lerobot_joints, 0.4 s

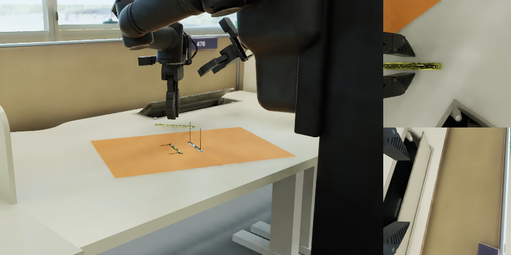R joints -13 -24 -11 -117 -10 69 29, 590 -326 141, 78 24 -58, 29 -96 -1, 108. L joints -76 8 -93 -76 163 -13 81, 477 -68 40, 0 0 -100, 54 -84 0, 31. Camera -667 957 389, 69 -68 -25, -70 -72 0
{"right_j1.pos": -12.6, "right_j2.pos": -24.0, "right_j3.pos": -10.8, "right_j4.pos": -116.9, "right_j5.pos": -9.7, "right_j6.pos": 69.1, "right_j7.pos": 29.3, "right_grip.pos": 100, "left_j1.pos": -76.4, "left_j2.pos": 8.2, "left_j3.pos": -92.6, "left_j4.pos": -75.6, "left_j5.pos": 163.5, "left_j6.pos": -13.3, "left_j7.pos": 80.9, "left_grip.pos": 29}

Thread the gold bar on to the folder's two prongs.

{"right_j1.pos": -12.6, "right_j2.pos": -24.0, "right_j3.pos": -10.8, "right_j4.pos": -116.9, "right_j5.pos": -9.7, "right_j6.pos": 69.1, "right_j7.pos": 29.3, "right_grip.pos": 100, "left_j1.pos": -75.2, "left_j2.pos": 6.3, "left_j3.pos": -93.5, "left_j4.pos": -72.4, "left_j5.pos": 163.0, "left_j6.pos": -12.4, "left_j7.pos": 79.4, "left_grip.pos": 28}
